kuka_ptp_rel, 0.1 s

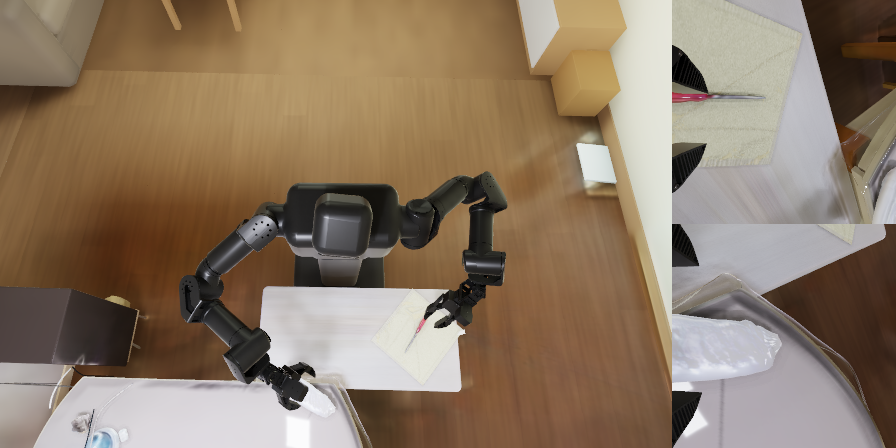R joints -54 -48 50 -113 -46 68 28, 494 -107 177, 28 53 -80, 89 -46 0, 94. L joints 57 43 52 -142 45 56 -42, 256 331 139, 41 -53 -74, -56 -79 26, 42. Camera 401 -15 1595, -33 0 -94, -1 100 0

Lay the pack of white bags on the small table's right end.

R: PTP_REL {A1 -0.74, A2 0.26, A3 1.28, A4 1.37, A5 1.11, A6 -0.50, A7 1.21}
R: GRIP(94.1)
L: GRIP(42.4)
